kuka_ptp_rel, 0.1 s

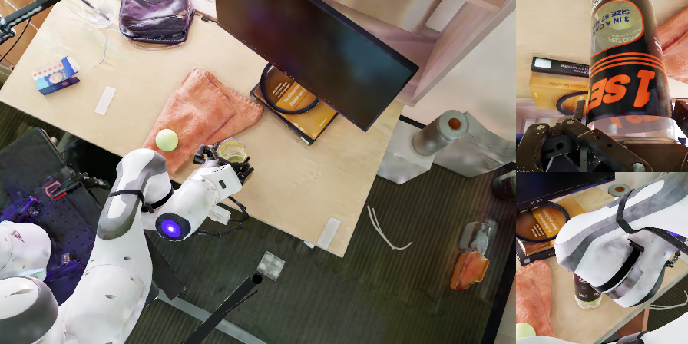R joints -78 58 49 -137 -15 197 -64, 575 -131 175, 64 30 -70, -42 91 0, 88. Camera 446 -385 1208, 14 16 -98, 77 -64 0

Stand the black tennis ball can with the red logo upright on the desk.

PTP_REL {A1 0.01, A2 0.02, A3 -0.02, A4 -0.02, A5 0.03, A6 0.05, A7 -0.03}
